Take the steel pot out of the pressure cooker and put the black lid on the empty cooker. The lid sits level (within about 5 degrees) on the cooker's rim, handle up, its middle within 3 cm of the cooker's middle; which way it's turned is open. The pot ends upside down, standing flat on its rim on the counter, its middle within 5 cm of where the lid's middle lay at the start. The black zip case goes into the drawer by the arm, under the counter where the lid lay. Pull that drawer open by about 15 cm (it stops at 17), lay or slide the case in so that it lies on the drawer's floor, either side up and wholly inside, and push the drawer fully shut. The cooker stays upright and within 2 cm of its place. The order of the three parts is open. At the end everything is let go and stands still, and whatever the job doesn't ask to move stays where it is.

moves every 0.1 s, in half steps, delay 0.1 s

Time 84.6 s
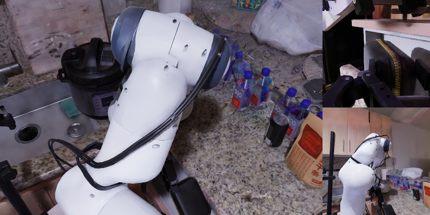C546 R506725371536558427473581552055e501581365

R507536495510496502490
R505540495508496501490
R505540497508498501490
R505538497508498499490
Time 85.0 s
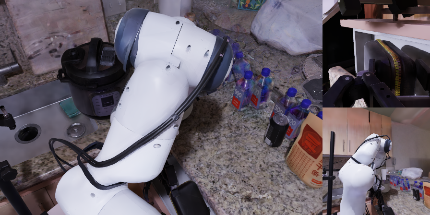C546 R506730371535562430470578554055e502582366

R503536496506498499490
R502532498506498499490
R502528500504498499490
R504522503505498497490
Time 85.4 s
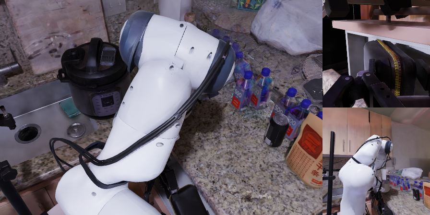C546 R506735370534563430470577556055e504585368

R505522505505496497490
R505524507505496497490
R503526507505496497490
R503522507
